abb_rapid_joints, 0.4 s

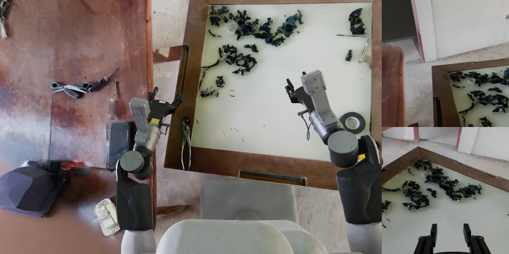R joints -16 18 -1 -127 7 45 8, 459 -187 191, 87 21 -45, 28 -96 10, 40. L joints 18 16 -2 -123 -9 33 -13, 467 210 192, 91 -24 -35, -28 -96 -5, 70. Camera 156 -24 977, 23 19 -95, -4 -98 -21
T_ROB_R: MoveAbsJ [-15.6,17.5,-1.2,-127.3,6.9,45.3,7.8], vmax, fine, tool0;
T_ROB_R: g_MoveTo 39.5;
T_ROB_L: MoveAbsJ [18.3,15.8,-2.4,-122.8,-9.4,32.6,-12.8], vmax, fine, tool0;
T_ROB_L: g_MoveTo 70.4;

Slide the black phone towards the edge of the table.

T_ROB_R: MoveAbsJ [-26.1,24.1,-6.5,-126.5,-1.0,21.5,8.2], vmax, fine, tool0;
T_ROB_R: g_MoveTo 38.5;
T_ROB_L: MoveAbsJ [13.0,30.5,-8.7,-122.0,-14.5,43.0,-27.3], vmax, fine, tool0;
